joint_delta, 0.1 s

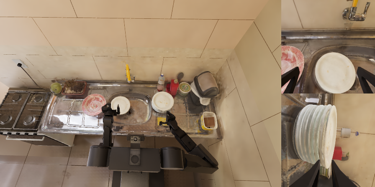R joints 1 51 29 -114 43 7 22, 406 -253 115, 94 24 -24, 23 7 97, 19. L joints 3 -6 2 121 6 1 -55, 441 226 173, 93 -1 -37, -1 -100 -1, 99. Camera -90 -38 1305, 50 2 -87, 2 -100 -1

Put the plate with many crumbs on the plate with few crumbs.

R491497502507499503494499
